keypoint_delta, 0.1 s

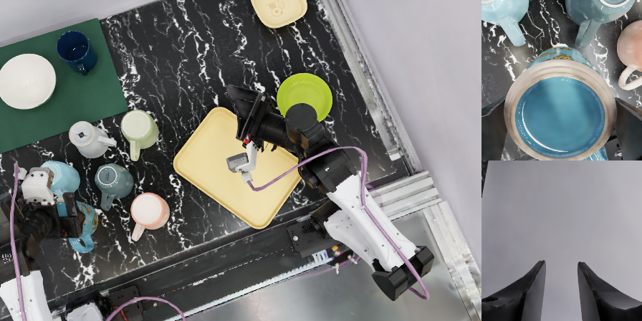R -17 954 344, -89 21 41, -23 -97 1, 29. L -401 1110 116, 10 82 57, 99 -11 -2, 85. Camera 1306, 0 98 21, 100 0 0

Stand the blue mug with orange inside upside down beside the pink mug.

R497514503502509492501519498 L512545501438507509519481510
